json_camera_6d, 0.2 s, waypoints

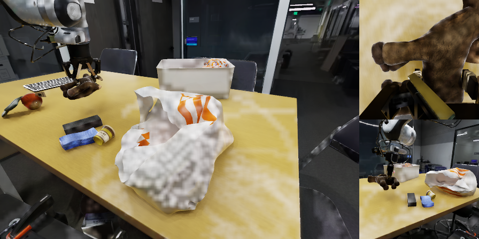R -397 -154 751, -10 83 55, 70 -33 63, 55. Camera 333, -1 -89 -46
{"arm": {"position": [-0.397, -0.154, 0.751], "rotation": [-0.704, -0.451, 0.548, 0.702, -0.330, 0.631], "gripper": 0.055}}

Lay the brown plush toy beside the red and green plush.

{"arm": {"position": [-0.452, -0.170, 0.787], "rotation": [-0.703, -0.431, 0.566, 0.706, -0.331, 0.625], "gripper": 0.016}}
